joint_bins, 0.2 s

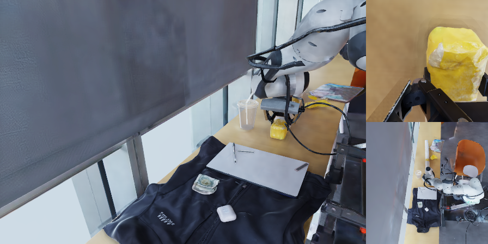R joints 13 82 -52 -84 70 139 24, 596 -377 37, 3 -22 -98, 99 10 1, 58. Camera 338 604 514, 58 -71 -41, -79 -60 -7

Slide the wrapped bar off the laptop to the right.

126 127 129 129 127 128 128 53
